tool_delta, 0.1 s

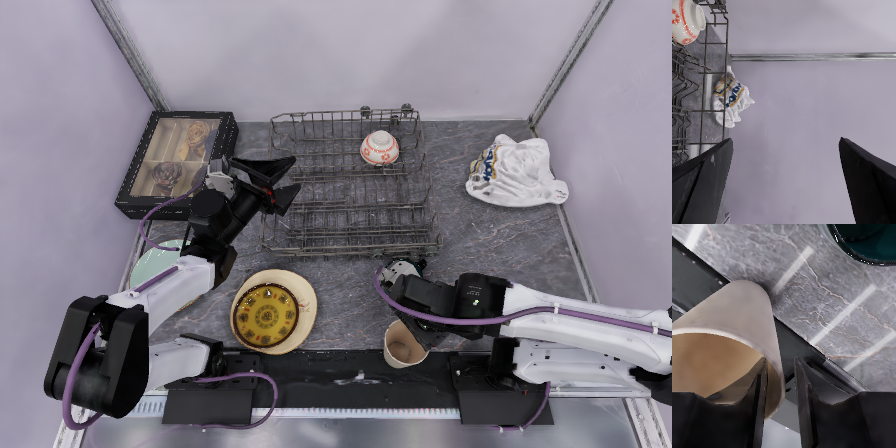R 151 749 172, -20 96 21, 76 1 65, 21. L -112 602 460, 53 0 85, 0 -100 0, 84. Camera 853, -2 87 49, 100 3 0

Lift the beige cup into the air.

R509497502502506502479 L500500500500500500501
